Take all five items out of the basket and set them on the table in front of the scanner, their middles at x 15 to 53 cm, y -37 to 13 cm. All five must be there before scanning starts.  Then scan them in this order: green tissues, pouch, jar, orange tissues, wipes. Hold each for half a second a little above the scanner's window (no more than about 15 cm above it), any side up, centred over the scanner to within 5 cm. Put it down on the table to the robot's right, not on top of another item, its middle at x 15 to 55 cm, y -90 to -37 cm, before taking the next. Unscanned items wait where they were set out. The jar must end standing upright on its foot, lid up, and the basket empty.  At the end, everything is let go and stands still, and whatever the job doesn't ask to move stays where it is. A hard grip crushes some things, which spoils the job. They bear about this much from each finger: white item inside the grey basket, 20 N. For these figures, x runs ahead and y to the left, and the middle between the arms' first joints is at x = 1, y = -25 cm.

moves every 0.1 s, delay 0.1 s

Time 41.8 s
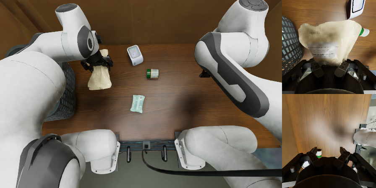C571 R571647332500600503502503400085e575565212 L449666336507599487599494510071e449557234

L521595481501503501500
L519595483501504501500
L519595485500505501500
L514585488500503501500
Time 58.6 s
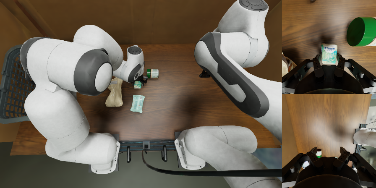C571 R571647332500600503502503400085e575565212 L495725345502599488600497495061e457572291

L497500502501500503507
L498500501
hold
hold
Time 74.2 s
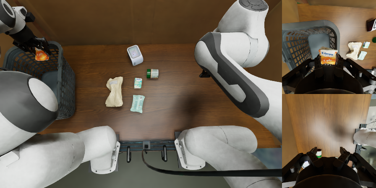C571 R571647332500600503502503400085e575565212 L383644351503600493600497506049e438557253

L599500476496499503490
L598499476497499503490
L598499477497499502490
L598498478
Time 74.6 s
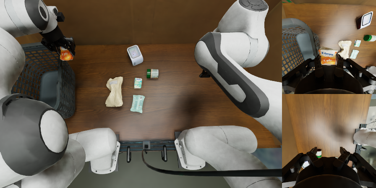C571 R571647332500600503502503400085e575565212 L409644351502600491600499504049e443556244

L597499479498499501490
L596499480
L594502481
L593505482498498501490
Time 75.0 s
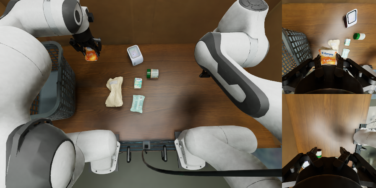C571 R571647332500600503502503400085e575565212 L444644350501600491600499501049e447556238

L590514482498499501490
L587523483
L582538485499499502490
L577550488499500502490
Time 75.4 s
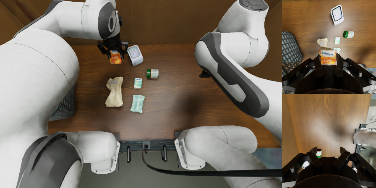C571 R571647332500600503502503400085e575565212 L470646347502600490600498499049e449556237

L570564488499501502490
L564572488498501501490
L556580487498501501490
L551584486
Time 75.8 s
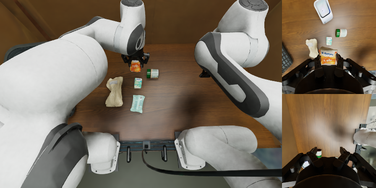C571 R571647332500600503502503400085e575565212 L496664344501600491600499494049e453557247

L547587486498501502490
L545588487499501503490
L541589489500502503490
L538589490500502503490
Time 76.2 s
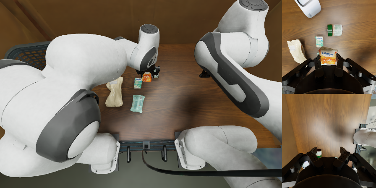C571 R571647332500600503502503400085e575565212 L512689340502599490600497491049e457560264

L528583493500501503490
L519576496
L510561502
L503548505
